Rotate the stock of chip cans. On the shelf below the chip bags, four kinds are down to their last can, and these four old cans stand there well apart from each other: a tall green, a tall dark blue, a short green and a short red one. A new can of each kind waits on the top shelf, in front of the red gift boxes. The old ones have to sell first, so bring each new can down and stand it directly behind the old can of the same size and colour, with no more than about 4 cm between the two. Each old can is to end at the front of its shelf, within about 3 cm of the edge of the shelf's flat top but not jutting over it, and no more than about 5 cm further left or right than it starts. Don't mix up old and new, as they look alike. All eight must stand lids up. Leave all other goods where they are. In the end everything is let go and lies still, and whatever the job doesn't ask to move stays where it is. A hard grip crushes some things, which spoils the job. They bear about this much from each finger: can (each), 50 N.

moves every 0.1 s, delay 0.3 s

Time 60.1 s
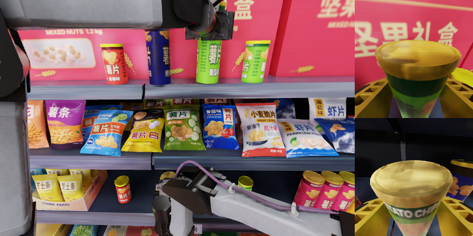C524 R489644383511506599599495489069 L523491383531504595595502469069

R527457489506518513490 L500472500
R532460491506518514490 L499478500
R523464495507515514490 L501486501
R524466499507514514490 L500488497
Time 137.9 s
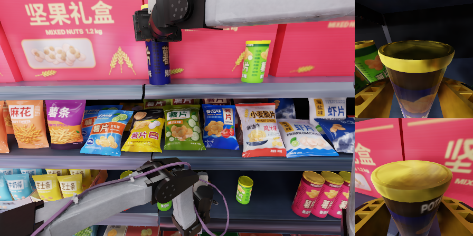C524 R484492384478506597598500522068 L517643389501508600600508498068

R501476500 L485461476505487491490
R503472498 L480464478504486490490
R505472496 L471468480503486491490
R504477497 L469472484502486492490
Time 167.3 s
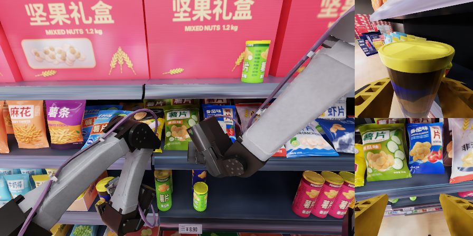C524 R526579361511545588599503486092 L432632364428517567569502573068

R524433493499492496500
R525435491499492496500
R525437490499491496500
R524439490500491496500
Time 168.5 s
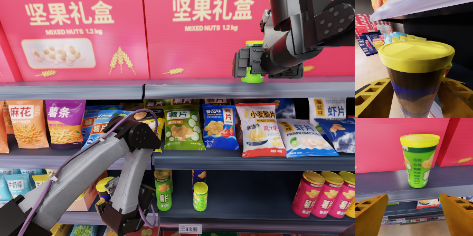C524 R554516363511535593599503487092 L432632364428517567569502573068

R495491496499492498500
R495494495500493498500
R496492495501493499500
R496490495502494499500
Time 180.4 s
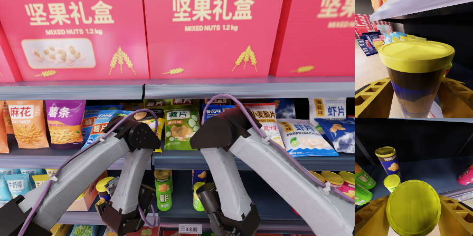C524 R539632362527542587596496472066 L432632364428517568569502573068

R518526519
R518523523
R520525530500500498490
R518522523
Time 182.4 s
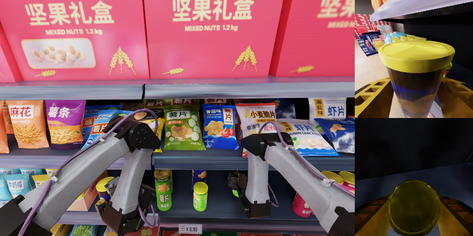C524 R575649404526530592596502472066 L432632364428517568569502573068

R503521502495497500490
R502524500495498500490
R500525499495498500490
R500526497494499500490
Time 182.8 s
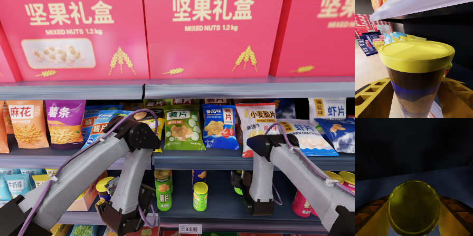C524 R578650407522530593597502476066 L432632364428517568569502573068

R501525497495499500490
R501523497495500500490
R501522497495500500490
R501519496495500500490
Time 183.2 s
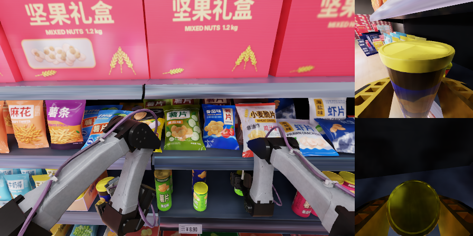C524 R578652408521530593597502478066 L432632364428517568569502573068

R501517497496500500490
R501516497496500500490
R501516497496500500490
R501515497496500500490
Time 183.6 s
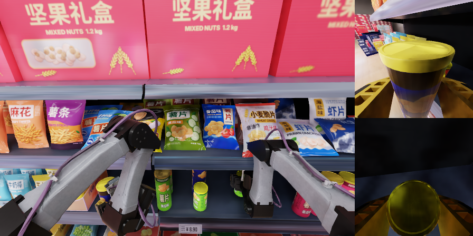C524 R578654408521530593598502478066 L432632364428517568569502573068

R501513497496500500490
R501510497496500501490
R500505499
hold
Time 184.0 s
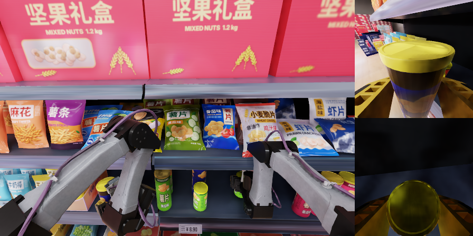C524 R578656408521531593598501478066 L432632364428517568569502573068

hold
hold
R500503500500500500528
R500505500500500500528
R500504500500500500518
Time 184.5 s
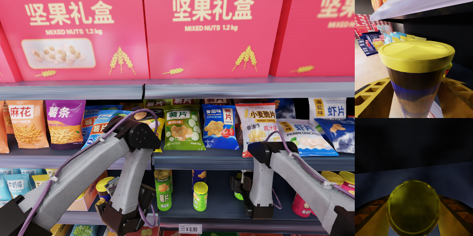C524 R579658407520533592598501478066 L432632364428517568569502573068

R500506497
R500506496
R500505496
R497503485496500501500
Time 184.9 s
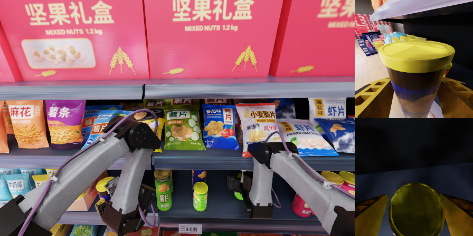C524 R579658408520532592598501478092 L432632364428517568569502573068

R495501475493500501500
R494500461490500502500
R494489461492500503500
R495474479498500503500
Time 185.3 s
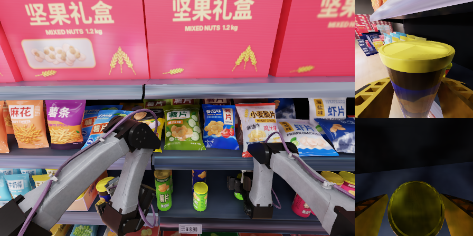C524 R579660406520535591598501478092 L432632364428517568569502573068

R484467492504501503500
R472468497506502503500
R461474492505503502500
R469476494505505502500
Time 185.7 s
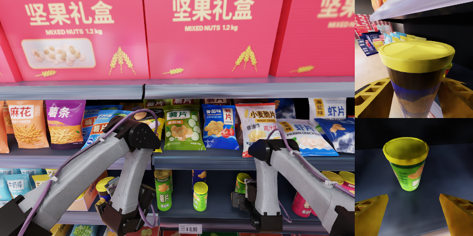C524 R578666388520553583598497478092 L432632364428517568569502573068

R475477493506507501500
R478477492506509501500
R474478489506510501500
R477479492506508501500
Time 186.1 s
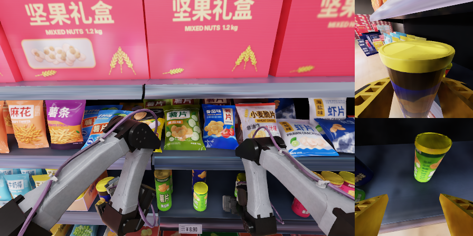C524 R566665383515555582598498483092 L432632364428517568569502573068

R476480491507509501500
R478482489506510501500
R475485483505510500500
R478487484504508500500
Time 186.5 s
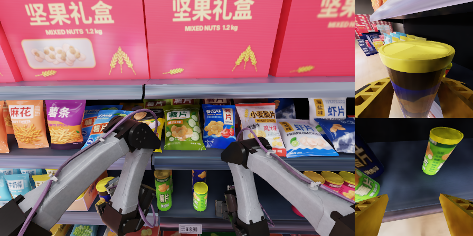C524 R556665377516556581598498481092 L432632364428517568569502573068

R477488487504508500500
R477489489504509499500
R478489491503509499500
R471487497504509499500
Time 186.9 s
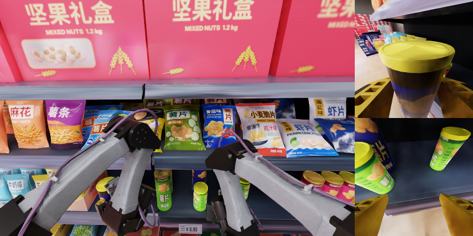C524 R546665372517554583598499481092 L432632364428517568569502573068

R467483507506510500500
R465481513508510500500
R469481512507509500500
R478483508506509499500
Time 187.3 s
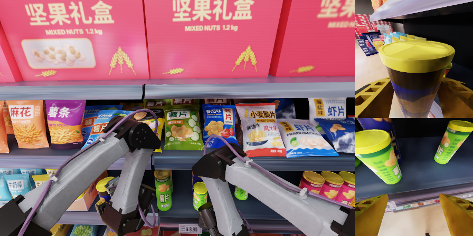C524 R536667367519554582598498479092 L432632364428517568569502573068

R486484505504509498500
R488483505504508498500
R488481506505507498500
R488479507505506499500
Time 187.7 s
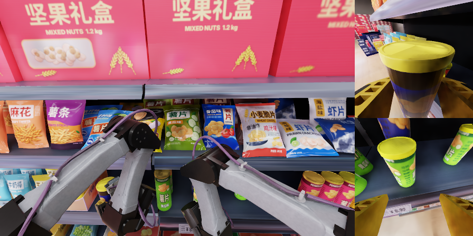C524 R525666370520551584597501476092 L432632364428517568569502573068

R488479507506506499500
R488479507506505499500
R487479508506505499500
R488479507505505499500
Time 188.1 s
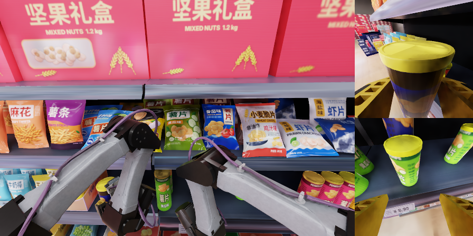C524 R522666370522551583597500474092 L432632364428517568569502573068

R491480506505505499500
R494479506505505499500
R495479506505505499500
R496479506505505499500
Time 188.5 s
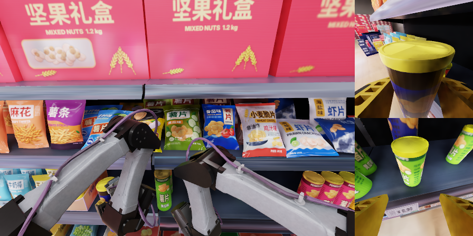C524 R519666371523550583596500473092 L432632364428517568569502573068

R495478507505504500500
R494478507506504500500
R495480506505503500500
R499488502503503499500
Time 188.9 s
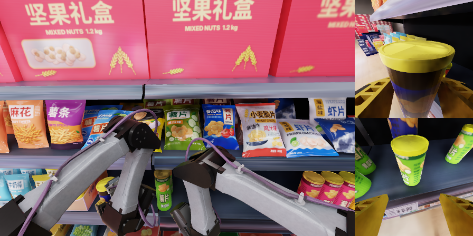C524 R520666370524550583596499473092 L432632364428517568569502573068

R504497498
R506503496
R504504497
R503504497
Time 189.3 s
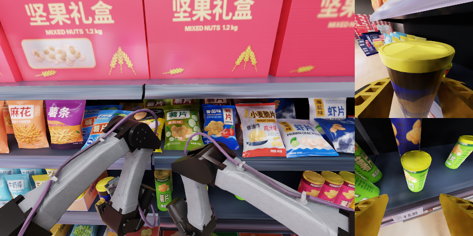C524 R517660373526546585595502470092 L432632364428517568569502573068

R502504497
R502503498
R502503498
R502503498
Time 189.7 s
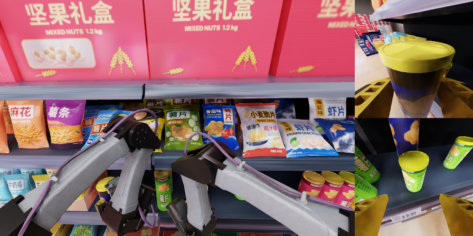C524 R517660373528546585595501469092 L432632364428517568569502573068

R501503498
R501502499
R501502499
R501502499
R500502499
R500502499
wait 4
R503501512
R505501523500499501500
R507501534
R508500540
R504501531
R501503524501496500500
R501504520500496500500
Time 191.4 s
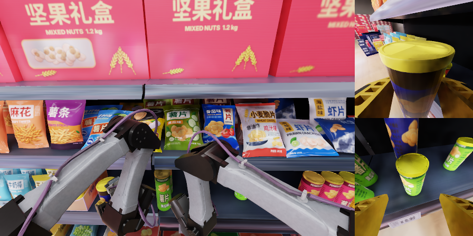C524 R520660378528546584595500468092 L432632364428517568569502573068

R500504520501496500500
R500502519501497500500
R501502518
R501502515
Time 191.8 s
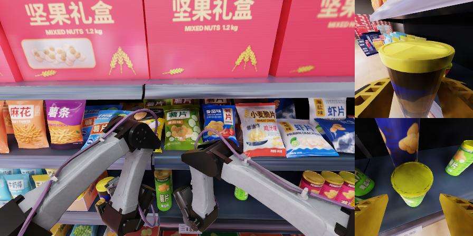C524 R522660384528547584595500468092 L432632364428517568569502573068

R500502514
R501503514
R502503515
R501503512
